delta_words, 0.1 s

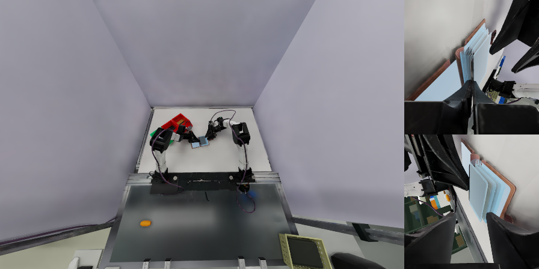R 46 903 513, -89 41 -22, 40 91 9, 44. L -30 927 491, 88 45 16, 43 -89 14, 2. Camera 954, 0 86 51, 100 0 0

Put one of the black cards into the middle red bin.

R left 9 down 1 near 1 tipaway 1 ccw 2 open 1 L away 2 tipaway 1 close 2
